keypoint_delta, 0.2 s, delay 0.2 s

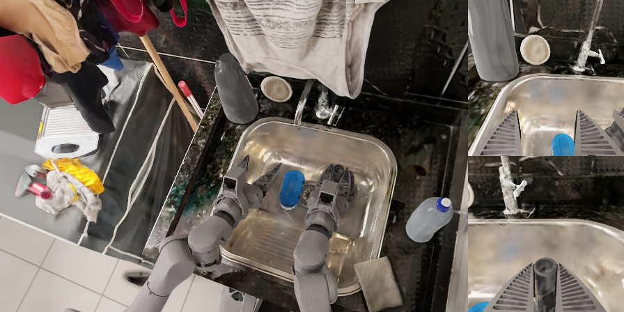R 88 1040 420, 32 45 84, 93 0 -36, 35. L -124 971 434, 35 50 79, 93 -8 -36, 91. Camera 1197, -19 88 43, 98 21 0

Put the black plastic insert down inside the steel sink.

R500523500515501495487501505 L500500500504500498496501501
